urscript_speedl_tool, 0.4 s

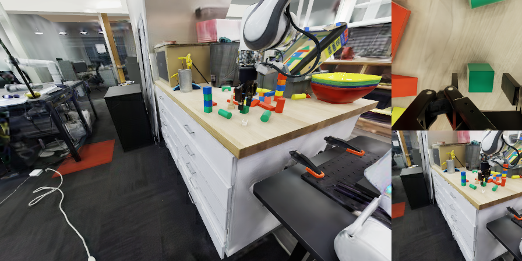R 206 219 611, 0 100 1, -75 1 -67, 58. Camera 249, -3 47 88, 100 6 0

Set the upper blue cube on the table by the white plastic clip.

speedl(in_tool([-0.034, 0.023, -0.201, 0.00, 0.00, 0.01]), a=5)
rq_move(90)
